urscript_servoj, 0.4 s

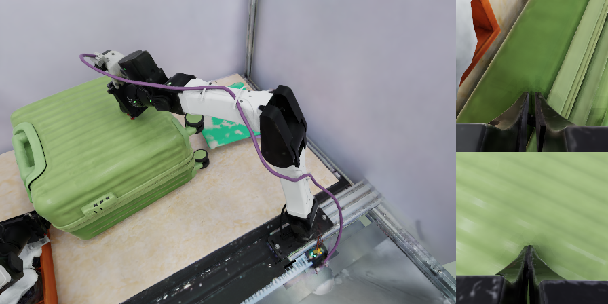R joints 34 111 103 -16 1 -1, 486 10 269, 77 49 -41, 54 -84 0, 0. L joints 17 94 30 35 28 -78, 396 312 91, 87 -23 -44, 44 -6 90, 6. Camera -114 3 753, 52 -29 -80, -49 -87 0
servoj([0.5888, 1.9342, 1.8022, -0.2720, 0.0223, -0.0139]) # right
rq_move(255) # right
servoj([0.2954, 1.6425, 0.5314, 0.6063, 0.4934, -1.3618]) # left
rq_move(236) # left

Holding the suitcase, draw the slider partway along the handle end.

servoj([0.5904, 1.9465, 1.7935, -0.2943, 0.0257, -0.0152]) # right
servoj([0.3133, 1.6349, 0.5775, 0.6761, 0.5195, -1.3822]) # left
rq_move(235) # left
